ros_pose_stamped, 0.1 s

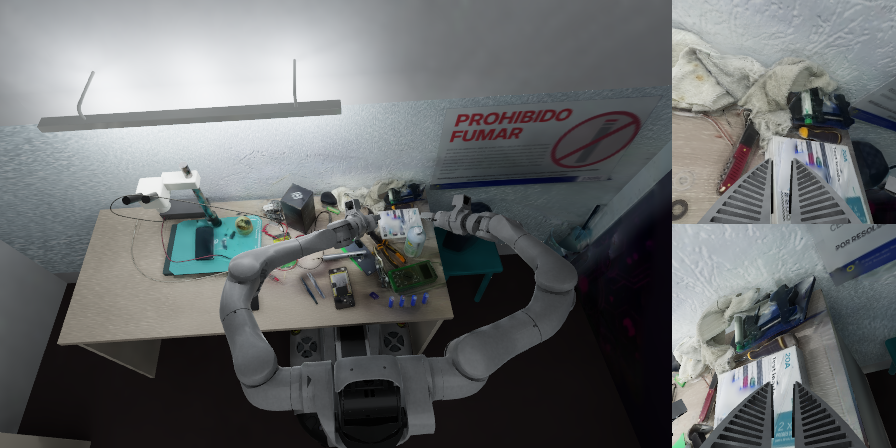R 667 -320 88, 60 38 -71, -8 -85 -52, 20. L 680 -124 84, 59 -45 -68, -6 -86 51, 18. Camera -146 49 1367, 53 -1 -85, -6 -100 -2
right_pose: {position: {x: 0.6669, y: -0.3203, z: 0.0879}, orientation: {x: -0.916, y: 0.120, z: -0.293, w: 0.246}}
right_gripper: {position: 0.0200}
left_pose: {position: {x: 0.6798, y: -0.1235, z: 0.0839}, orientation: {x: 0.914, y: 0.055, z: 0.305, w: 0.263}}
left_gripper: {position: 0.0177}

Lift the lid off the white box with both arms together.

right_pose: {position: {x: 0.6677, y: -0.3228, z: 0.0769}, orientation: {x: -0.916, y: 0.125, z: -0.294, w: 0.245}}
right_gripper: {position: 0.0214}
left_pose: {position: {x: 0.6803, y: -0.1273, z: 0.0772}, orientation: {x: 0.914, y: 0.052, z: 0.304, w: 0.262}}
left_gripper: {position: 0.0181}
